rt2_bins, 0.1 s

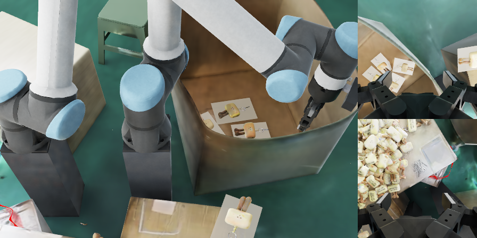R 328 -183 433, 2 -1 -100, -67 -74 -1, 85. L 42 629 257, -4 -7 -100, 85 -52 0, 85. Camera 687 272 1064, -62 0 -78, 1 100 0

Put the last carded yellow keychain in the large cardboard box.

0 128 128 128 128 128 128 0 150 120 109 128 128 102 0
